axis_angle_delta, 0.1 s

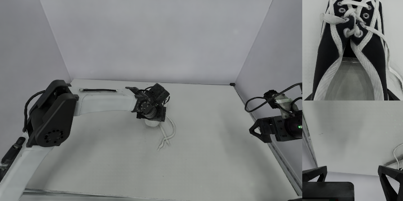R 223 -364 212, 56 10 -82, -18 98 -1, 93. L 414 -2 66, 57 -15 -81, -18 -98 5, 77. Camera -89 3 594, 75 1 -66, 2 -100 1

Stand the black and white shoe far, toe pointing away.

right position: 0.0 0.0 0.0; gripper: 9.3
left position: 3.5 1.4 2.2; rotation: -0.09 -0.38 0.92 10.4; gripper: 3.7
